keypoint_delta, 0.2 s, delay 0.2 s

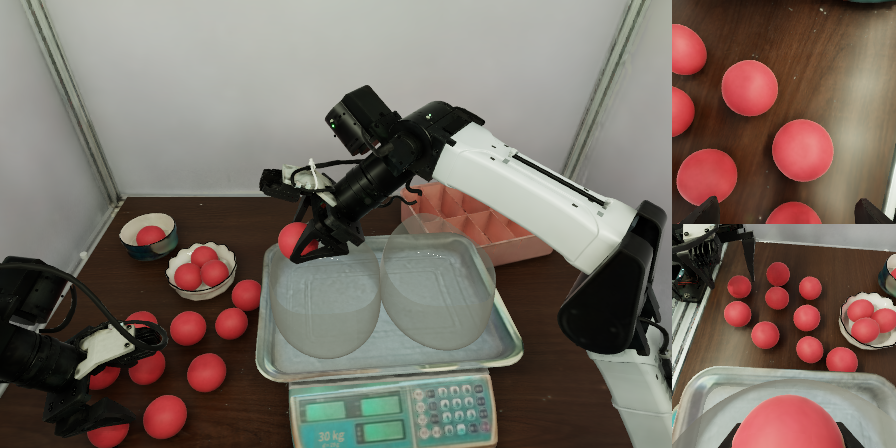R -53 403 446, -72 69 -9, -14 -1 99, 49. L -288 551 309, 49 85 21, 29 6 -95, 79. Camera 657, 0 64 77, 100 0 0

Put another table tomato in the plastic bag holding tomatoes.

R510503502513512503509510493 L499508494498499481493512490
